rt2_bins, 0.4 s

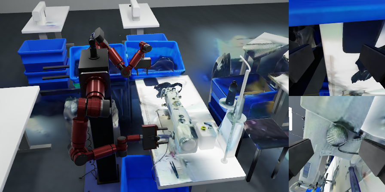R 410 -413 128, 100 0 0, 0 -41 -91, 78. L 373 429 104, -1 -2 -100, 100 2 -1, 78. Camera 116 -1555 1228, 11 82 -56, 99 -14 0

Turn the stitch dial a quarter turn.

0 138 127 127 128 127 128 31 128 128 128 128 128 128 1
